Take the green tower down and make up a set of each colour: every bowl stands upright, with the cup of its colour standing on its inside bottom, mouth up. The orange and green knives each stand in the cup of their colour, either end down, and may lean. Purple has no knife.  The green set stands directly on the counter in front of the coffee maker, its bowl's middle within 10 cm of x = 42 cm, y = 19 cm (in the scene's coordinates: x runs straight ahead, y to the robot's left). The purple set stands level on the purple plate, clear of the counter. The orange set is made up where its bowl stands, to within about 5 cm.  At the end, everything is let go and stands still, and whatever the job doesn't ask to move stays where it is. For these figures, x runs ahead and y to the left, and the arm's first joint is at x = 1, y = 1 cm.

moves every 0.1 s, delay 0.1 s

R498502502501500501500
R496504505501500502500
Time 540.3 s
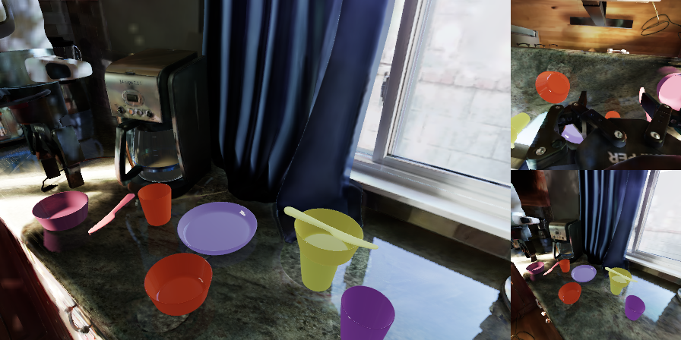C528 R418573372511599491420515559088e374475269

R491509511503501504489
R486514517505502507489
R481520523507502509481
R478524527509503511490
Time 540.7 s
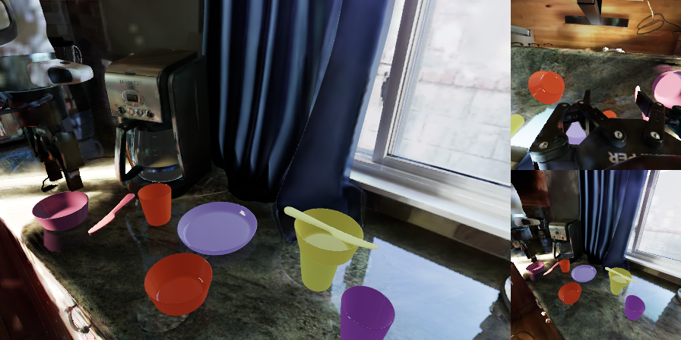C528 R415575375508600494420510560077e375474270

R477527530509503512480
R477528530509502513489
R477528531510502513479
R477528531510502513488
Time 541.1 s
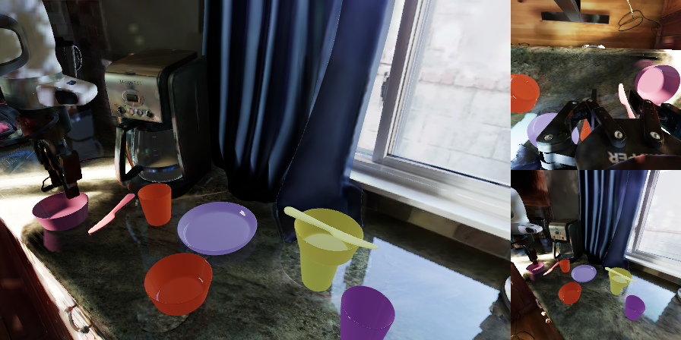C528 R408583384497600503422496562056e379473275

R478528530509502512479
R479529529509501511488
R482529526507501509489
R485528522505500506500
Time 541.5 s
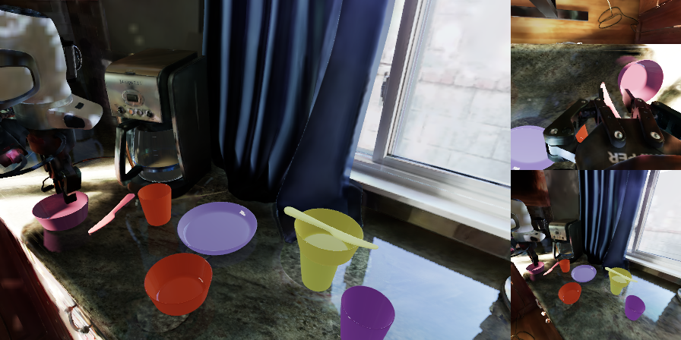C528 R401591393486598513425481563036e384472282

R488525518503500505500
R492516513502500503500
R494513511
R495510511
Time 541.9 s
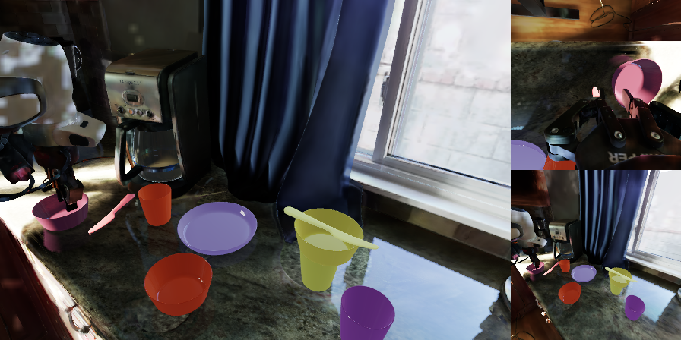C528 R398599397482597515426477563034e388472289

R495509511
R494508511
R494508511
R494505510
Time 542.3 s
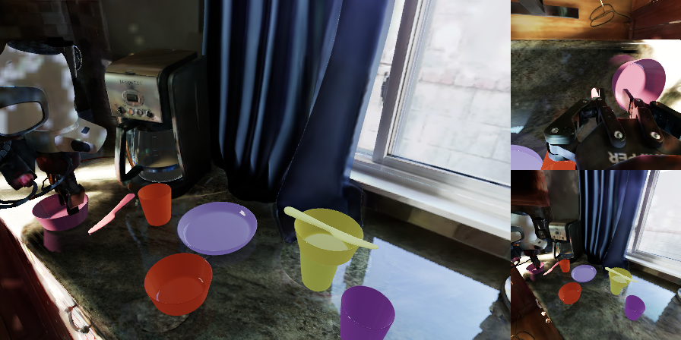C528 R397602398482597516426476563034e389473292

R494505510
R494505510
R495505510
R495503509
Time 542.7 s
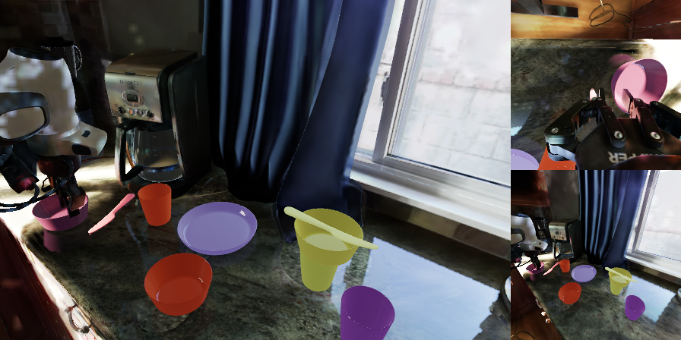C528 R396604399482597516426476563034e390473295

R496501508
R496499507
R497498507
R497498506
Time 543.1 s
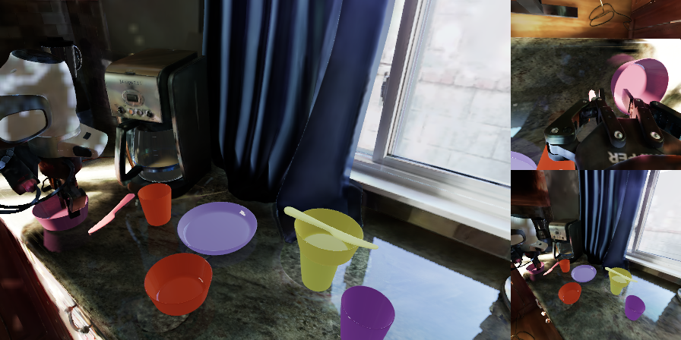C528 R396605399482597516426476563034e391473296

R497498505
R498499503
hold
hold
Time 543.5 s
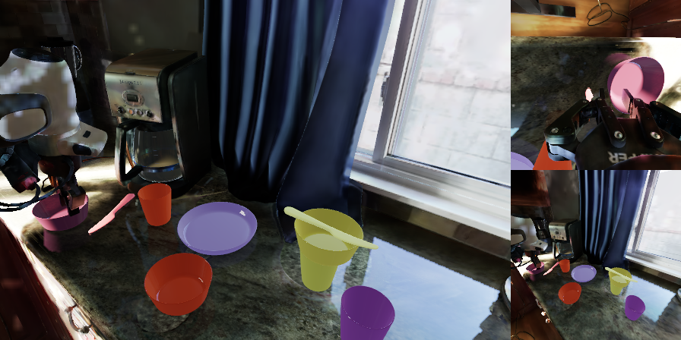C528 R395605401481597516427475563034e391473297

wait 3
R500508501
R499515502
R498520502
R497521502
R497519502
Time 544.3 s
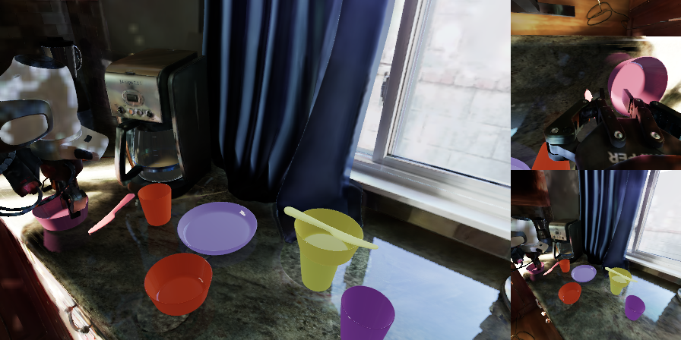C528 R395608402481597517427475563034e392474299

R497515502
R498510502
R498506502
R499503501
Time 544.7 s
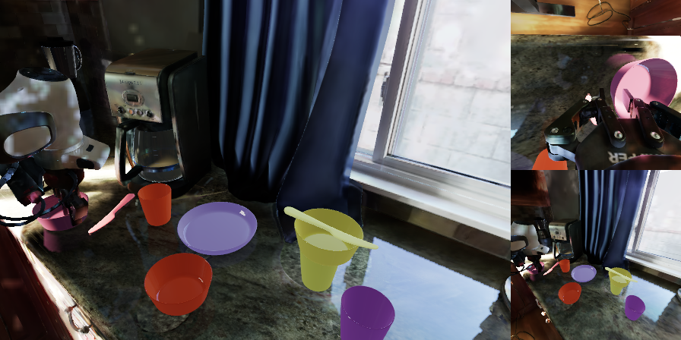C528 R394612402481597516427475563034e394475303

hold
hold
hold
R499499501500499500466
